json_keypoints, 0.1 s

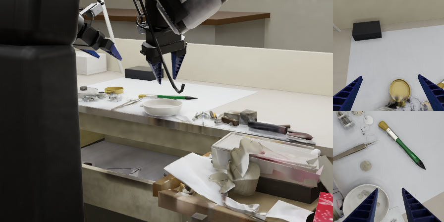R 369 -60 79, 26 21 -94, 91 -38 17, 44. L 440 212 109, 81 -13 -57, -14 -99 2, 103. Camera -790 -913 335, 78 58 -23, 59 -81 -1
{"right": {"points": [337.7, -85.4, 191.8, 339.7, -47.9, 73.4, 398.2, -72.1, 84.1]}, "left": {"points": [342.2, 227.2, 176.8, 431.2, 150.7, 110.2, 448.5, 272.9, 107.5]}}

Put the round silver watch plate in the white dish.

{"right": {"points": [342.3, -56.3, 188.3, 332.3, -30.1, 67.4, 393.0, -47.5, 75.4]}}
